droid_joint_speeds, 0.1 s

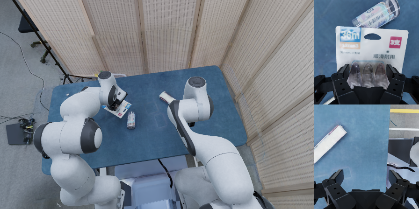R joints 1 -41 1 -154 0 112 44, 324 -241 296, -3 -2 -100, -100 -5 3, 85. L joints 1 12 -9 -128 2 139 70, 536 182 130, -1 0 -100, -83 56 1, 66. Camera -83 -47 1224, 48 -3 -88, -9 -100 -1

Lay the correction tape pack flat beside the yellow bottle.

[0.00, 0.00, 0.00, 0.00, 0.00, 0.00, 0.00, 0.00, 0.14, -0.05, 0.10, -0.07, -0.03, 0.02, 0.26, 0.69]
